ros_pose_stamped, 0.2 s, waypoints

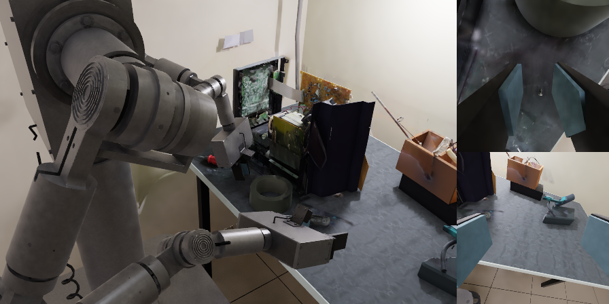R 310 -406 212, 93 0 -38, 10 -96 26, 82. L 419 22 44, 14 -24 -96, -87 -49 -1, 26. Camera -144 -791 768, 45 71 -55, 84 -53 0
right_pose: {position: {x: 0.3103, y: -0.4058, z: 0.2118}, orientation: {x: 0.821, y: 0.119, z: 0.552, w: 0.082}}
right_gripper: {position: 0.0820}
left_pose: {position: {x: 0.4186, y: 0.0220, z: 0.0445}, orientation: {x: 0.855, y: -0.499, z: 0.124, w: 0.069}}
left_gripper: {position: 0.0260}

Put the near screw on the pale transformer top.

left_pose: {position: {x: 0.4095, y: 0.0292, z: 0.0281}, orientation: {x: 0.852, y: -0.508, z: 0.111, w: 0.065}}
left_gripper: {position: 0.0263}
